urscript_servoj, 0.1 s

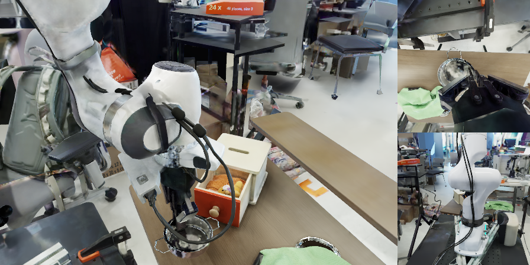R joints 10 21 1 -141 -4 161 19, 462 98 85, -2 -1 -100, 7 100 -1, 9. Camera 239 -358 601, 44 74 -50, 86 -51 0
servoj([0.1774, 0.3655, 0.0190, -2.4550, -0.0713, 2.8083, 0.3359])
rq_move(228)

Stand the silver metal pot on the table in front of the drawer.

servoj([0.1759, 0.4628, -0.0105, -2.4288, -0.0454, 2.8975, 0.3718])
rq_move(255)
